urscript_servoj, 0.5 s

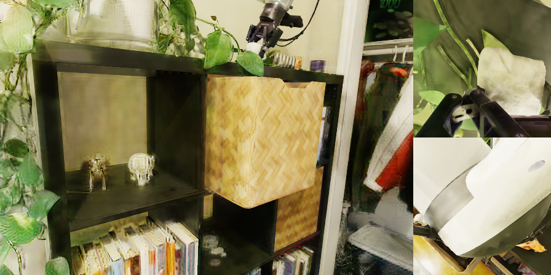R joints 6 19 -17 -65 23 98 -98, 712 -10 49, 26 27 -93, -97 7 -25, 61. Camera 81 686 -79, 77 -61 -19, -61 -79 3
servoj([0.1030, 0.3400, -0.2975, -1.1398, 0.4098, 1.7034, -1.7134])
rq_move(79)

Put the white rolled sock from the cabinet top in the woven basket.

servoj([0.0922, 0.3675, -0.2943, -1.0664, 0.4161, 1.6848, -1.6871])
rq_move(196)
